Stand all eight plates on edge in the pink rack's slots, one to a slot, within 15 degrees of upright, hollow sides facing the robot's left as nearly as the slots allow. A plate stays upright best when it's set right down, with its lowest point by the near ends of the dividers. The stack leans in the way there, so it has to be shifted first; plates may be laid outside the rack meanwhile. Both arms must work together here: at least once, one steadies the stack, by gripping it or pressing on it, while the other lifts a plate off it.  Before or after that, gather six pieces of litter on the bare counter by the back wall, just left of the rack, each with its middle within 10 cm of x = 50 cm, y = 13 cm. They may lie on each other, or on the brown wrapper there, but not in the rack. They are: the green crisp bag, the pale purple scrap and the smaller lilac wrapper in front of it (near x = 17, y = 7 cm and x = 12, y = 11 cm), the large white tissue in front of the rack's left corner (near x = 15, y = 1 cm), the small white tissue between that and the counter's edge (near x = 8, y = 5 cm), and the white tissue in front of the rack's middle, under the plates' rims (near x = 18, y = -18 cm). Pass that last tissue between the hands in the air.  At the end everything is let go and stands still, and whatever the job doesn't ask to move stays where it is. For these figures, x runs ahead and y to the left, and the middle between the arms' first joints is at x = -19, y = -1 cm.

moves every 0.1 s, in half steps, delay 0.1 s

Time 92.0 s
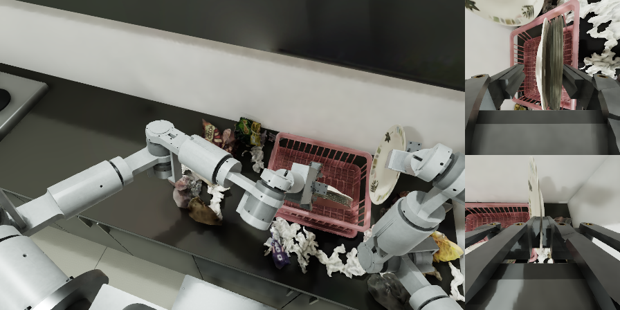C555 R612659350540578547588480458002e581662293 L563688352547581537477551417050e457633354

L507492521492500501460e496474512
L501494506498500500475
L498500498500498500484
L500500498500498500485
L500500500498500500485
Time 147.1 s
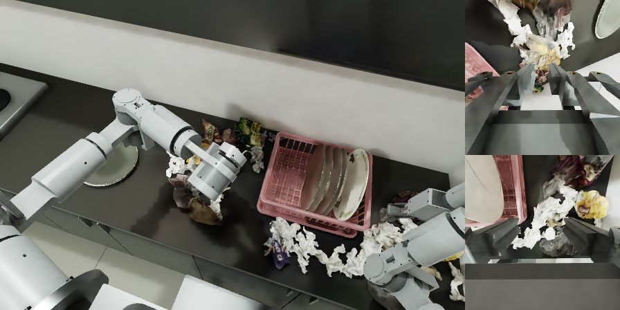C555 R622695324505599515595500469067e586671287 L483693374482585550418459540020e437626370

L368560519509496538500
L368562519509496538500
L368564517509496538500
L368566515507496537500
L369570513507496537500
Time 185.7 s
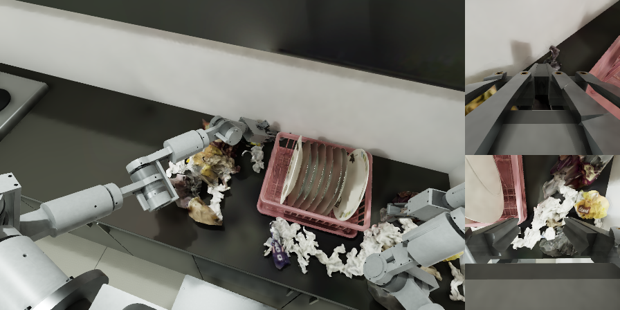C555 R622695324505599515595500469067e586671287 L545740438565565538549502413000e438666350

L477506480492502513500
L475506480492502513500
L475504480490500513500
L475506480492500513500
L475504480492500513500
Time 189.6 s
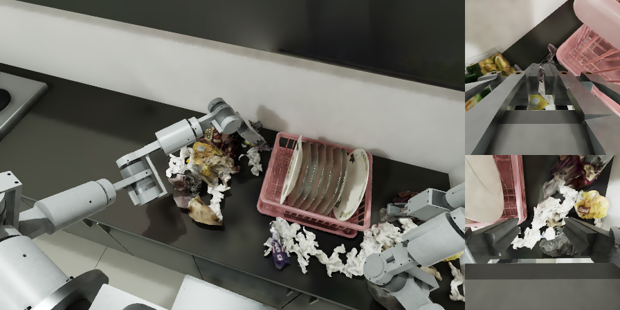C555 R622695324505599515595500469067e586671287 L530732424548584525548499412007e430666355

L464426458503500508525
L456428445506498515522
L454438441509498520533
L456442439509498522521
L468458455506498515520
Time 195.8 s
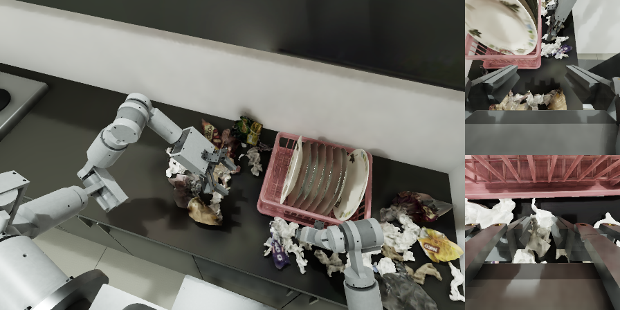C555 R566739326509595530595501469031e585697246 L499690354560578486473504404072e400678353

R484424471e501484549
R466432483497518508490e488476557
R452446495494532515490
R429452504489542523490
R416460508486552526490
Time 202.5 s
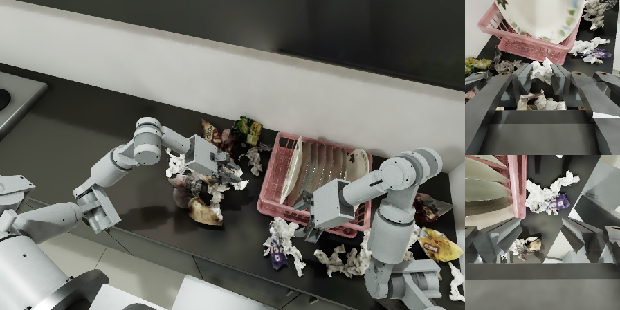C555 R548695324468594510491507401062e588677282 L504706371563577511511505401028e397687340

R520502489 L492526568503428494490e544540418
R506500499 L494526566503428494490
R502500500e521496507 L494526566503430494490
Re527496508 L496524568505430495490
L503530563502448498490e543494494
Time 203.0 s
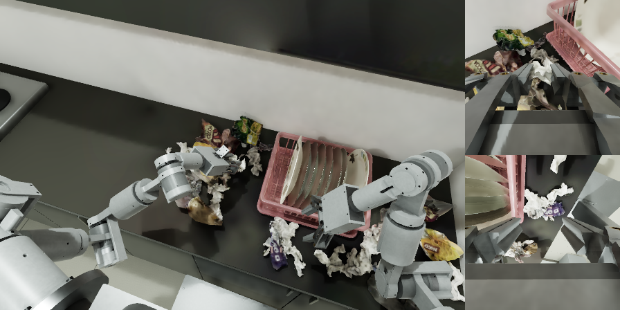C555 R552695322470595510494508401062e594678283 L502714390544573552573504432027e408695322

L508536558502468498490e520486527
L511546566502484500490
Re525496508 L519554565500496500490
Re529494508 L517548553
L512540540e491486533
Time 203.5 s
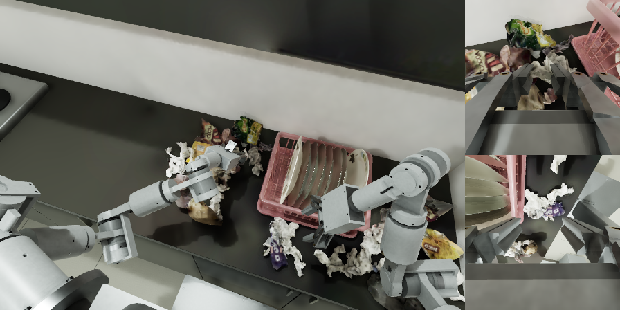C555 R552695322470595510494508401062e597677283 L505726406533572561586504449027e414693324

L510536528e489488531
L505530523
L503516510
Re517496507 L500504502
Re515496506
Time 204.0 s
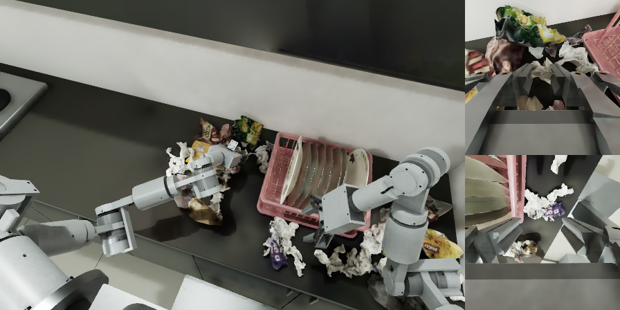C555 R552695322470595510494508401062e598677284 L507733412533572561586504449027e412692329

hold
hold
hold
L500500500500498500530
L500500500500498500530
L500500500502500500526
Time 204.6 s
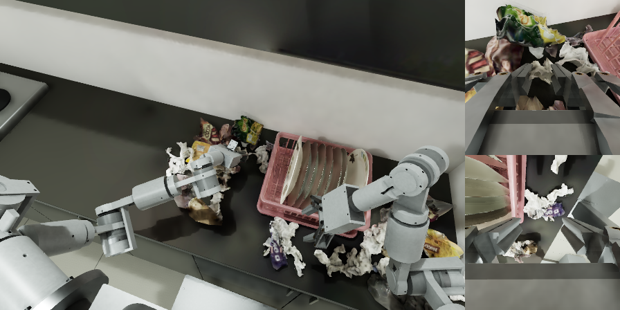C555 R552695322470595510495508400062e600677284 L506733412532572561586504450038e412692329

L500500500500500500508
hold
hold
hold
L492480487
L484460471
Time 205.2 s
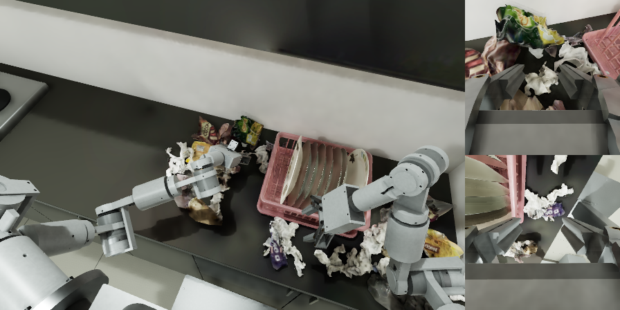C555 R552695322470595510494508400062e600677284 L506732412532572561586504450056e413692329

L482446459499504504500
L483436453499506506500
L497426453491518517508e527466552
L511420455485530530508e556438587
L518416460487534534514
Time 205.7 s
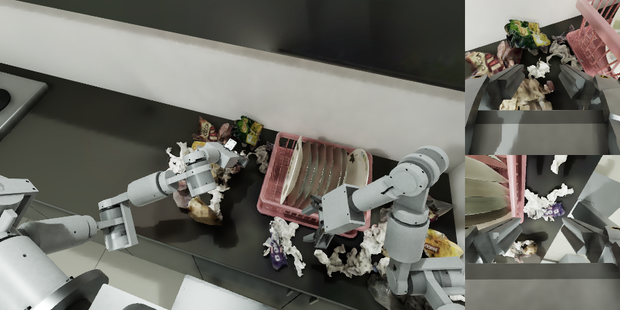C555 R552695322470595510494508400062e600677284 L504717399530579554580510440059e416688334

L522420461485536534510
L518438472488526525509
L515456482494516515505
L507480491497508508500e515468524
L504492499e498486514
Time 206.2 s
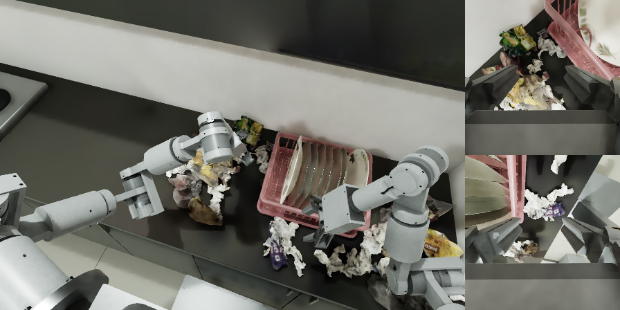C555 R552695322470595510494508400062e600677284 L508701392522589539559520422072e432672348

hold
hold
hold
L512512518499506496492
L523522536497510490492
L536536558496514483474
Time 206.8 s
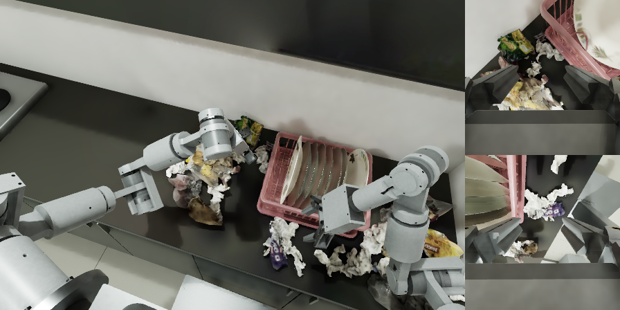C555 R552695322470595510494508400062e600677284 L510701394526589538557518420068e430670351

L550546572497518479480
L553550579495518477468
L555552583494520475482
L553550579496518475473
L550548574495516477486
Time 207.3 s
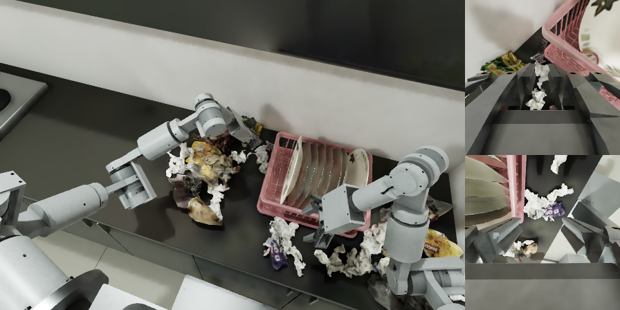C555 R552695322470595510494508400062e600677284 L524715415549582528543505410018e422671354

L543546553496512485485
L536542532497506492500
L534542519
L531548513
L531550511
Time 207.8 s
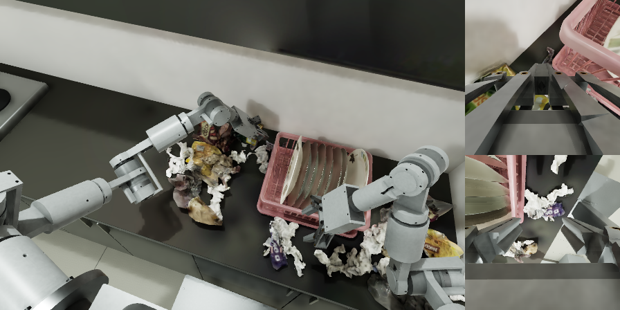C555 R552695322470595510494508400062e600677284 L533728426559578522536499407000e426667356

L531550511
L523536505
L518524503
L512518504
L508514501
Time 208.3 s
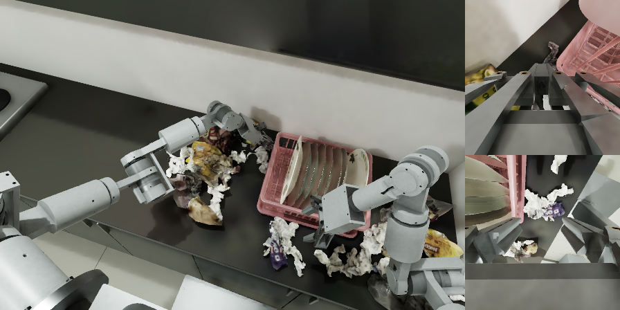C555 R552695322470595510494508400062e600677284 L539739428559578522536499407000e435664355

L506512501
L506512501
L504508501
hold
hold
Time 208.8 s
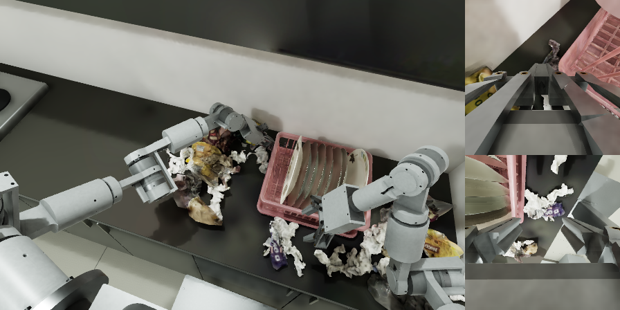C555 R552695322470595510494508400062e600677284 L541741429559577522536499407000e438662354

hold
hold
hold
hold
hold
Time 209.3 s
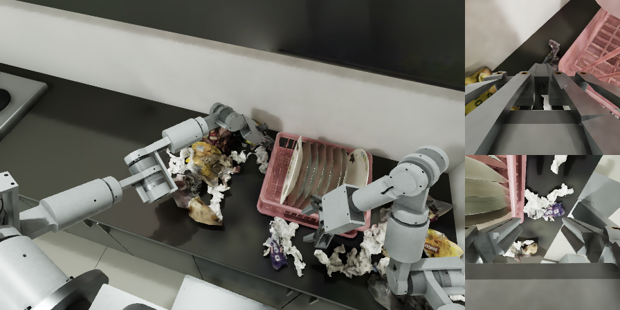C555 R552695322470595510494508400062e600677284 L541741429560577522536499407000e438662354

hold
hold
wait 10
L495502503
L493504507
L488504512504500503500
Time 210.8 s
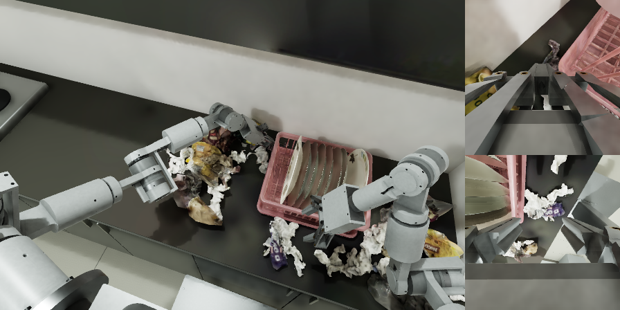C555 R552695322470595510494508400062e600677284 L541741429560577522536499407000e438662354

L484504516505500507500
L480504515505500509500
L476502513503498508500
L475502508503498508500
L475504506503500508500
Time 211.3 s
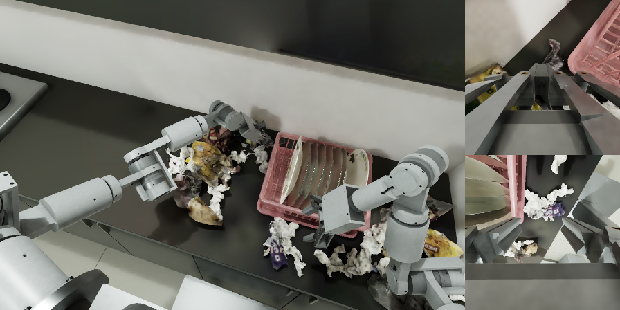C555 R552695322470595510494508400062e600677284 L537741432556579525537503407000e437661355

L473504506501500506500
L473502504501498506500
L484504502
L494504501
L498502500
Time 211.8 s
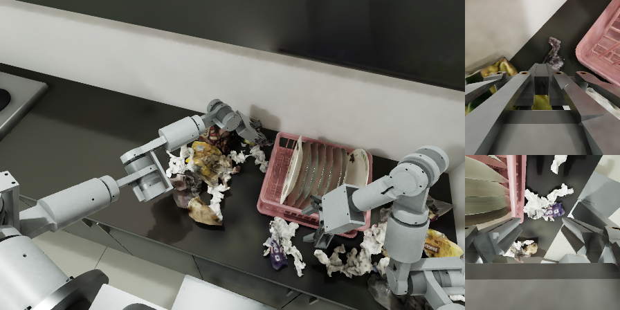C555 R552695322470595510494508400062e600677284 L532741433552581527538506408000e434662356

hold
L498504500
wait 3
L498502500
L496502499
L498488498
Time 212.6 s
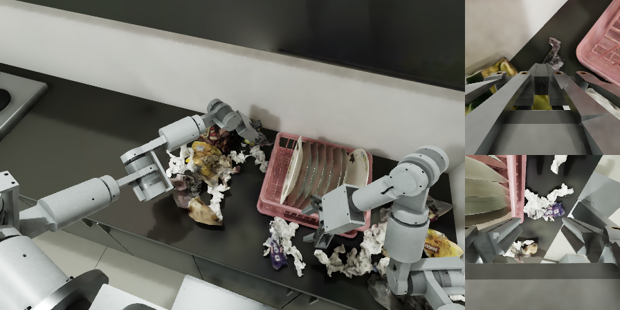C555 R552695322470595510494508400062e600677284 L532741434552581527538507408000e434662356

L500472498
L501460496500500500514
L499454492500500500506
L492436485500500500510
L487420478
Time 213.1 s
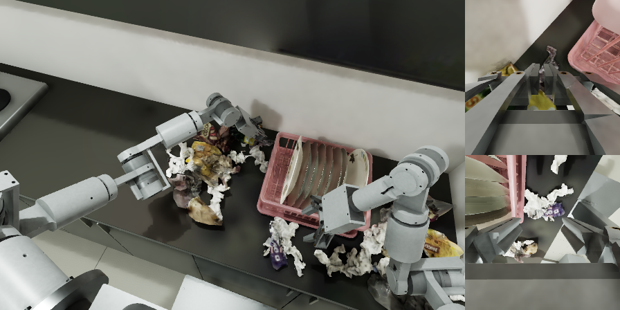C555 R552695322470595510494508400062e600677284 L531732432551582526537506407006e432663357

L479424467501496504515
L472432454501492508513
L463444436503488510525
L455450423502484514519
L450456416502482516528
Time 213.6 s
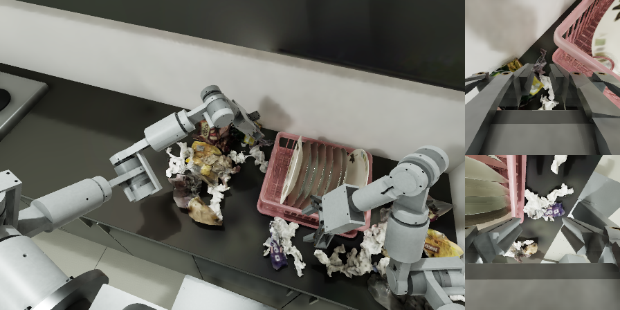C555 R552695322470595510494508400062e600677284 L523713419543585531545510411031e426666357

L452456414504482517519
L455460419502484514525
L460460425502484512516
L472470445503488510516
L481480461501494508509
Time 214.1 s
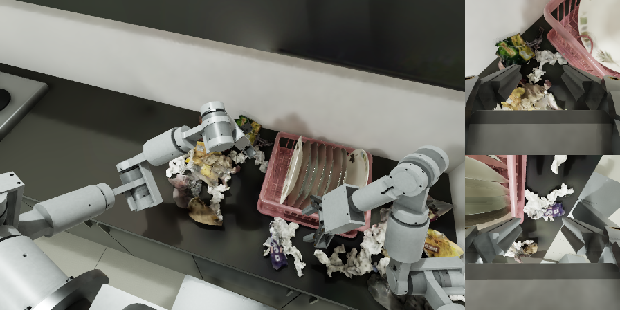C555 R552695322470595510494508400062e600677284 L511702397525589537556518419067e430669352

L490490482499496504506
L498496498e495494507
Le493496509
hold
hold
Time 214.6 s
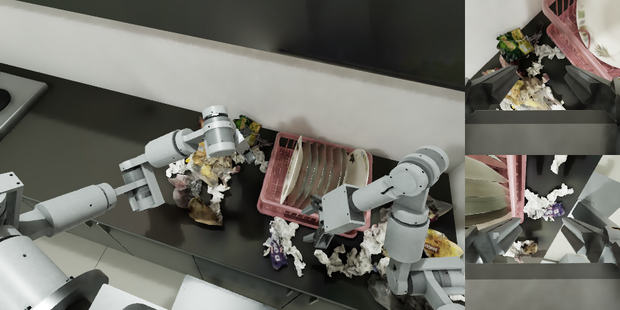C555 R552695322470595510494508400062e600677284 L509701394521590538558520421072e432668352

hold
hold
hold
hold
hold
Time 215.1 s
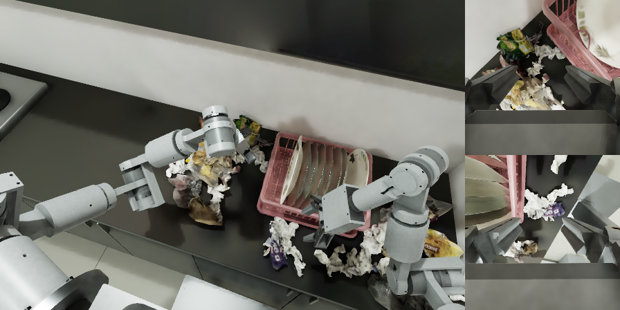C555 R552695322470595510494508400062e600677284 L509701394521590538558520421072e432668352

hold
hold
hold
hold
hold
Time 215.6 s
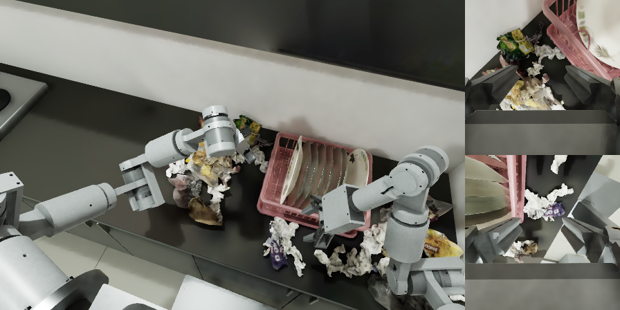C555 R552695322470595510494508400062e600677284 L509701394521590538558520421072e432668352

hold
hold
hold
hold
hold
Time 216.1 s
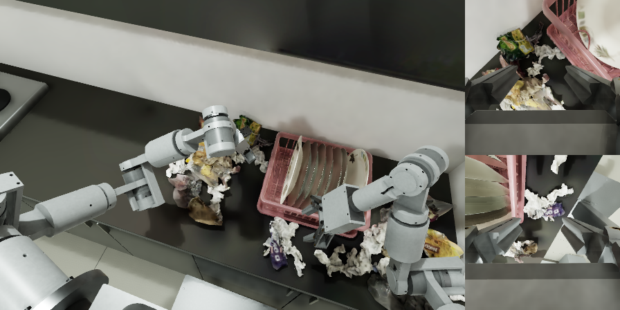C555 R552695322470595510494508400062e600677284 L509701394521590538558520421072e432668352

done
